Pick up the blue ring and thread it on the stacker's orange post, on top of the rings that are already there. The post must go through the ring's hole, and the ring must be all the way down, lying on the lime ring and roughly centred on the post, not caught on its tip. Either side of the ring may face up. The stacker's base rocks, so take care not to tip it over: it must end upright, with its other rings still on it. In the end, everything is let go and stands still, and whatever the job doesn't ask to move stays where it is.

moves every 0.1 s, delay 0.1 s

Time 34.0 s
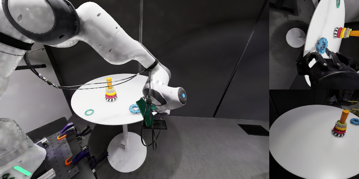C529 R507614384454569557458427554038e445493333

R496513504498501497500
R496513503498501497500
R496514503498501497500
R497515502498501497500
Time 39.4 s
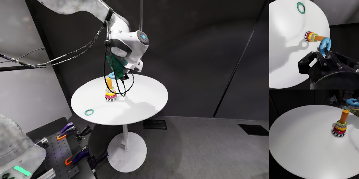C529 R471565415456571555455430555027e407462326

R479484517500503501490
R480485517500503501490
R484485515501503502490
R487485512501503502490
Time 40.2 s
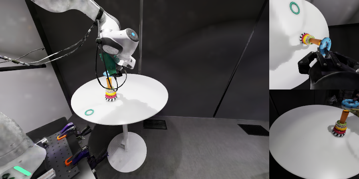C529 R460563422457572554454431556027e402460325

R493487511501503502490
R494487510501503502490
R496487507501502502490
R498487506501502503490
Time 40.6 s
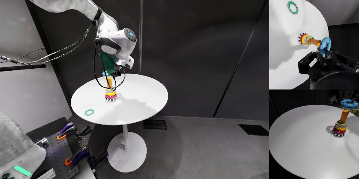C529 R458563424457572554454431556027e402460325

R500486505501503503490
R500486504501503503490
R500487504501503502490
R500488504
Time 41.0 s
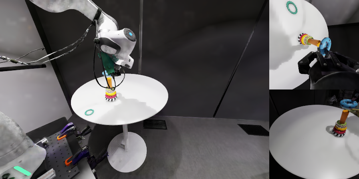C529 R458563425457572554455431556027e401460325

R500491503
R500494501
R500498500
hold
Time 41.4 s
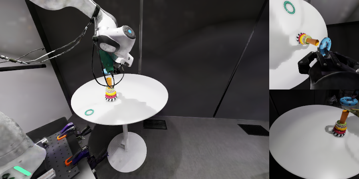C529 R457560426458571556456430556027e400460324

hold
hold
hold
hold
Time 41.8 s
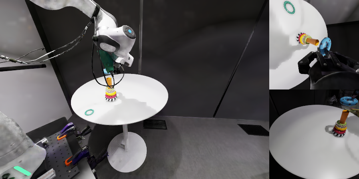C529 R458560426458571556456430557027e400459324

hold
hold
hold
hold
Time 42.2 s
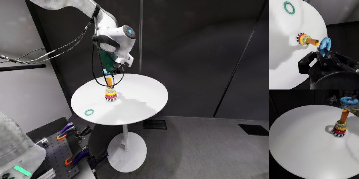C529 R457560425457571556457430556027e400460324

hold
R499509497
R496517494
R495522493
R496525494
R499524496
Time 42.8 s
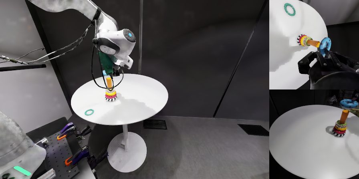C529 R456563424456571555458429557027e401460325

R502524499501500497490
R504523500501500497490
R504523501501500496490
R504524501501500496490
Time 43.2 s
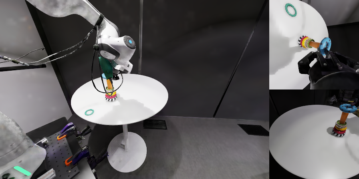C529 R455569423454570555459429557027e403461326

R504526501501500496490
R504529500501500496490
R504533500501500496490
R504534500501500496490
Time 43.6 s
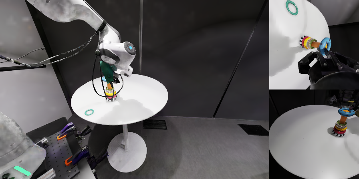C529 R455576424454570555459428556027e406462329

R504532500501500496490
R504527500501500496490
R504520500500500496490
R504516500500500496490
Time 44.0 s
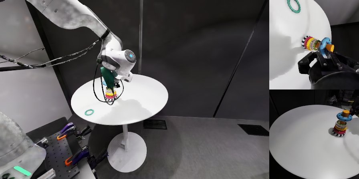C529 R455584423454569555459428556027e409465332

R504513500501500495490
R505513501501500495490
R505514500501500495490
R504512500500500496490
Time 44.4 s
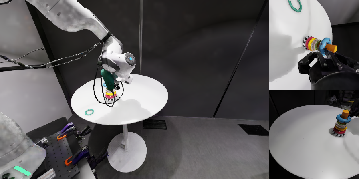C529 R455587424454569556459428556027e410466334

R504512500500500496490
R504512500500500496490
R504509500501500496490
R505508500501500496490
